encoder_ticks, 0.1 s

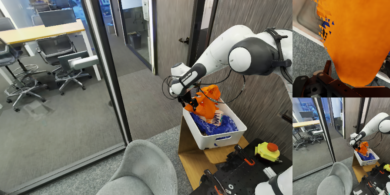R joints -6 44 1 -99 -17 127 -96, 584 -91 191, -27 -19 -94, -94 -18 30, 85. Camera 83 463 933, 69 -31 -65, -48 -87 -8
1981,2547,2061,918,1860,3497,957,85

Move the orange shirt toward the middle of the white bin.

1973,2565,2071,941,1870,3490,940,85
